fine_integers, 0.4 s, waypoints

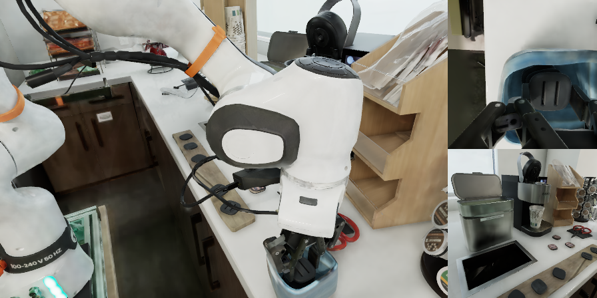R 425 -302 55, -1 3 -100, 100 -1 -1, 44. Camera 206 -551 478, 32 81 -49, 91 -42 -9
42521,-30157,5540,-22077,-21916,-202,4436

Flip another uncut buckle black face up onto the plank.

42441,-30345,5289,-22167,-22207,4,5936
